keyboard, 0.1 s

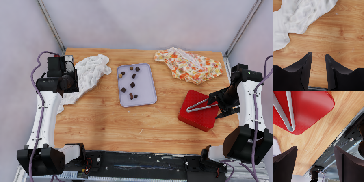R 356 782 365, 0 100 1, 33 1 -95, 68. L -303 736 467, -5 77 64, 100 0 8, 23. Camera 976, -1 86 52, 100 1 0

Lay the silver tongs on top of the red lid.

esc
